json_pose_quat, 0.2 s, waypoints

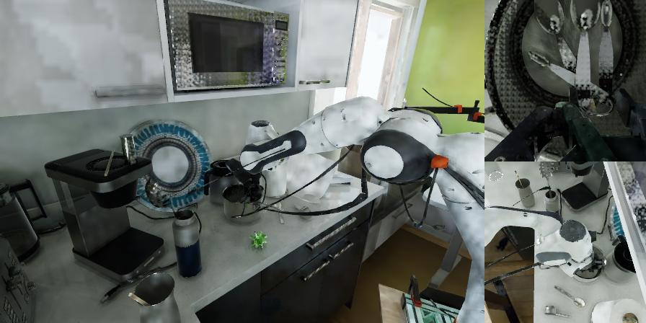R 692 -297 79, 18 -14 -97, 81 -54 23, 43. Camera 331 525 586, 41 -84 -36, -90 -43 -1
{"arm": {"position": [0.692, -0.297, 0.079], "rotation": [0.106, 0.877, 0.466, 0.048], "gripper": 0.043}}

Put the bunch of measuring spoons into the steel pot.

{"arm": {"position": [0.693, -0.300, 0.081], "rotation": [0.111, 0.877, 0.466, 0.047], "gripper": 0.004}}
